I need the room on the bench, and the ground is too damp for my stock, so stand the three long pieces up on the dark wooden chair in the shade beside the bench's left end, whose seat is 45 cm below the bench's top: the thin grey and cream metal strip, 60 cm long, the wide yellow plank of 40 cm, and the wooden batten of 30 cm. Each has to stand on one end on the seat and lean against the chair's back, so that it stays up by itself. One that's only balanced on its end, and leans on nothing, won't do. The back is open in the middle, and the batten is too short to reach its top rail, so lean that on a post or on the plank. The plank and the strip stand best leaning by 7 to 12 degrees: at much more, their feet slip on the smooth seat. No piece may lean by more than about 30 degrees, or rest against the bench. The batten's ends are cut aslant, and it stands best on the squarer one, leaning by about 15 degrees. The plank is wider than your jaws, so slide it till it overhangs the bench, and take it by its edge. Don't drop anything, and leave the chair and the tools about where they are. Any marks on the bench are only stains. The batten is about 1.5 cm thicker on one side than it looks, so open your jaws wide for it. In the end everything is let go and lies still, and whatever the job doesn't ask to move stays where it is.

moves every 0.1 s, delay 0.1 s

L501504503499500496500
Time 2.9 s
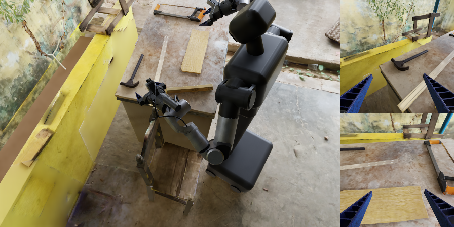C561 R539751564422557524528498596104e635754535 L454753436438526574576498565104e542759346

L503508506497500492500
L505513509494499487500
L507516511493499483500
L509514513493499483500
L510515513493498483500
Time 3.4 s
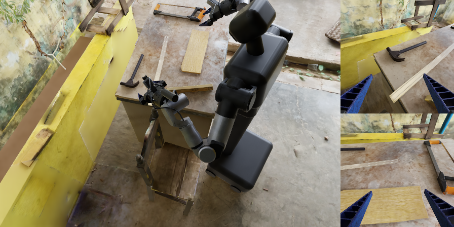C561 R539751564422557524528498596104e635754535 L457761440446548569572484568104e531756348

L511515512493497484500
L512515511492497484500
L515514511492497483500
L516514511492496483500
L517514510492496484500
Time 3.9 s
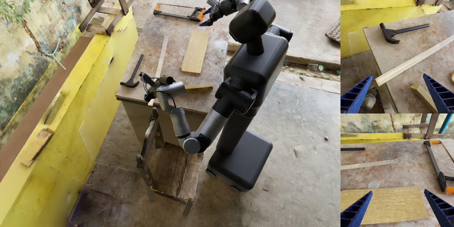C561 R539751564422557524528498596104e635754535 L464769446460572557559472576104e515749356

L518513509492496484500
L519512509492495484500
L519512509491494484500e477479518
L521512509491494484500e478477517
L520511506491494485500
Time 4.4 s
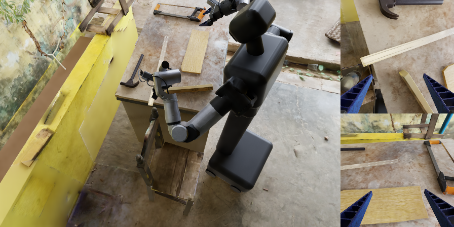C561 R539751564422557524528498596104e635754535 L475775450480588542542469585104e503743367

L522511507491494485500
L523510508491494484500e486486523
L524510509490494484500e486482522
L522509509490493486500
L525508509490494486500
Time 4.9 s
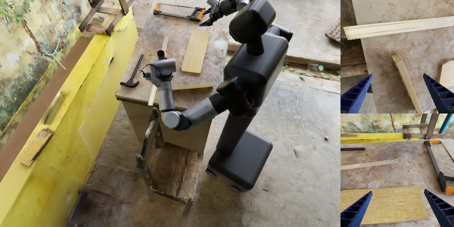C561 R539751564422557524528498596104e635754535 L487781455502597526522475594104e497736379

L525508508490494485500
L526507508490493485500e493488522
L524506507490493487500e493484518
L512504506494496493500
L512503506495497494500
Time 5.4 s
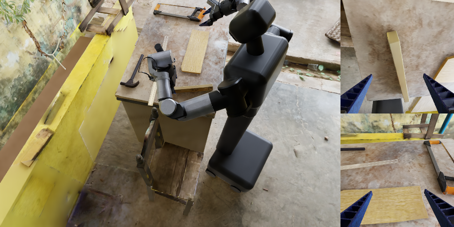C561 R539751564422557524528498596104e635754535 L499785458523597511507487599104e494733390

L513502505494496493500
L513502503494497493500e496487509
L510501502495497495500e495483504
L504501503497497498500
L505501503498498497500
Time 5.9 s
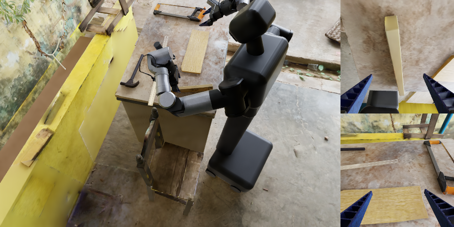C561 R539751564422557524528498596104e635754535 L505785460532595504500496600104e493730395

L506501503498498496500
L506500503498499497500e496485504
L507500502497499497500e496482503
L503501502497498498500
L502501502
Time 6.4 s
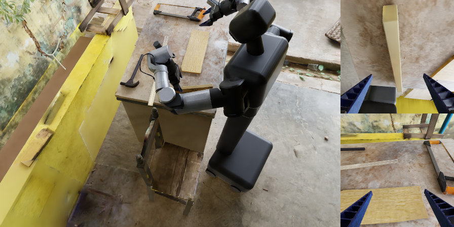C561 R539751564422557524528498596104e635754535 L508786461537593501497500600104e492726397

hold
hold
hold
L501506500
L501512500
L500518501
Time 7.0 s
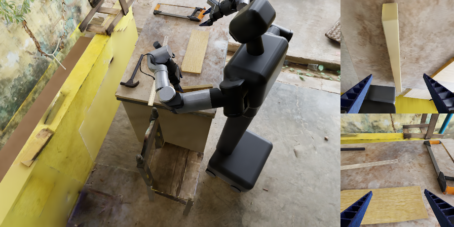C561 R539751564422557524528498596104e635754535 L508788461538593501497501600104e492726398

L500517501e499497498
L500515501e498494497
L498511500
L500508501
L500507501
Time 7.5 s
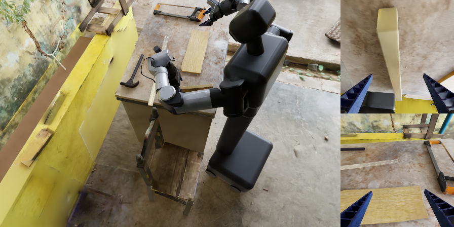C561 R539751564422557524528498596104e635754535 L508795461538592501497501600104e492727398

L500507500
L500508500
L500508501
L500508501501499500500e499496499
L499505501501499500460e499495498
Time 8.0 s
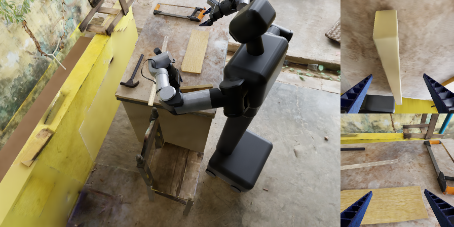C561 R539751564422557524528498596104e635754535 L509798461538592501496500600104e493728398

L498501500500500501460
L499499501500500501460
L500500501500500500460
L500500500500500500460
L500500500500500500460
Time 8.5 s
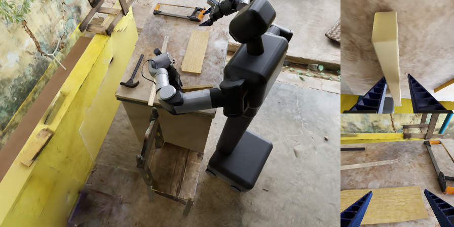C561 R539751564422557524528498596104e635754535 L508798461538593501496500600035e492727398

L500500500500500500466
L499500500500500500466
L499500500500500500466
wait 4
L500488499
L500475498
L499470481502502501490
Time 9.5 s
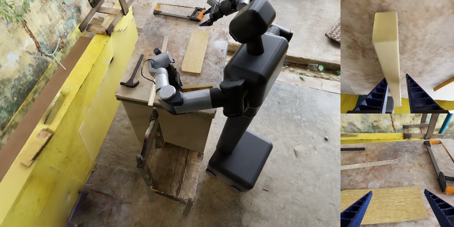C561 R539751564422557524528498596104e635754535 L508794461538593501496500600035e492725395

L497472463503504501490
L497485458502505501490
L499495463502505501490
L501498464502504500490
L501498480
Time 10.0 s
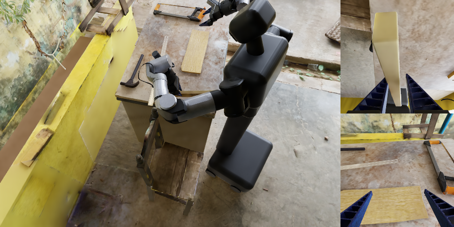C561 R539751564422557524528498596104e635754535 L506786442536593502504496600035e492718378

L501499480502502501490
L500498472503503502490
L500497465502503502490
L501498480
L501501480500503501490
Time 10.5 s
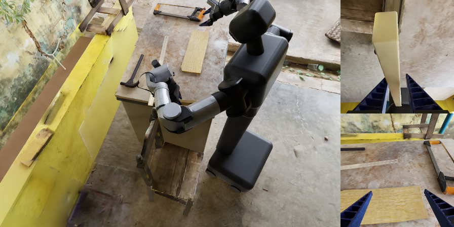C561 R539751564422557524528498596104e635754535 L505786429533594503508494599035e496712364

L500503472501504503490
L500504465501503504490
L501502480
L500510483500502503490
L497518478501503506490
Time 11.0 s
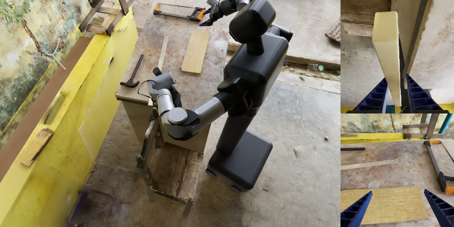C561 R539751564422557524528498596104e635754535 L505788416527596503514493599035e501706355

L498523471500503507490
L501514483500502504490
L500516487500501504490
L494524485502501508490
L496529478502501508490
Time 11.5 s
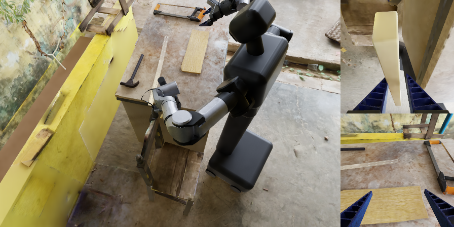C561 R539751564422557524528498596104e635754535 L502799406515599503518494598035e506702349

L500517486501501504490
L499517487501501505490
L493524484502501509490
L497528477502500509490
L500517487501500504490
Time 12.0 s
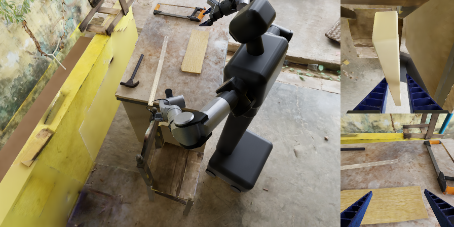C561 R539751564422557524528498596104e635754535 L498810397499600506521494598035e510699345

L501516485501501505490
L494521480503501510490
L499526473502500509490
L502516484501500504490
L500514484502500505490
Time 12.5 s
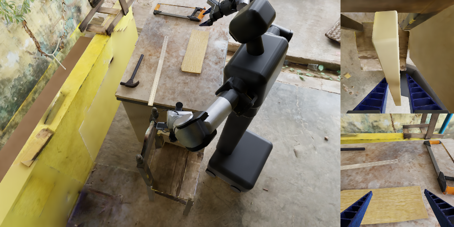C561 R539751564422557524528498596104e635754535 L496820388487599508523495597035e513698342

L492518480503501510490
L496524471502500509490
L500515483502500505490
L499514482501500505490
L491518479502500509490
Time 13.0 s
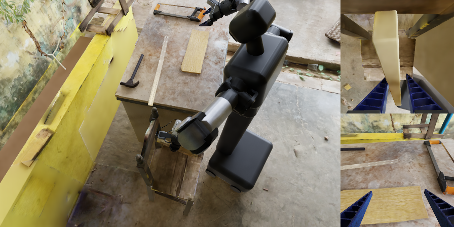C561 R539751564422557524528498596104e635754535 L490827379470594513525494597035e515701340

L492523471502499509490
L498515482501499504490
L496514482500500506490
L489517479502500510490
L489520469500498511490
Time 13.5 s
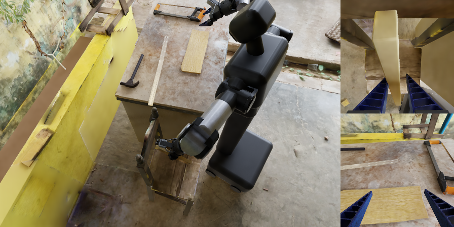C561 R539751564422557524528498596104e635754535 L486837368456588517526495596035e518710337

L486519469499498513490e521530487
L485519470500499514490e526533486
L487515472500498512490
L485514472499497513490
L482515473499497516490
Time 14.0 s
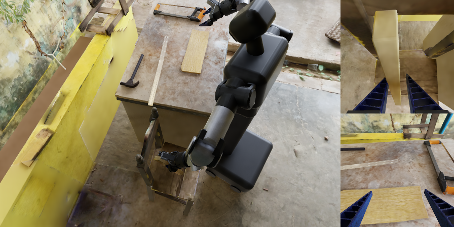C561 R539751564422557524528498596104e635754535 L479846356436575516525500597035e528726333

L487512477499498512490
L486512477498498512490
L481514476498497515490
L486512481498497511490
L487511488498499506490
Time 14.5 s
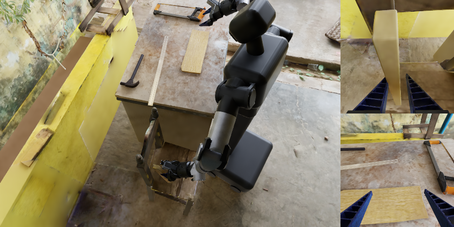C561 R539751564422557524528498596104e635754535 L472853345421560512520507598035e537743335

L487513495499499504490
L489514497
L492512498
L494508498499500501490
L496507500
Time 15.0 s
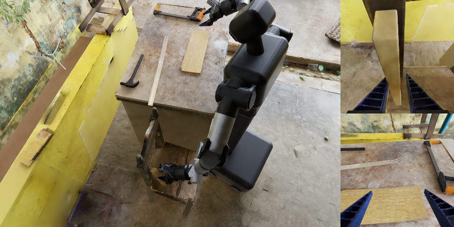C561 R539751564422557524528498596104e635754535 L467859343418556511519509598035e538752341

L496507500
L496506500
L497506500
L498506501
L498507501
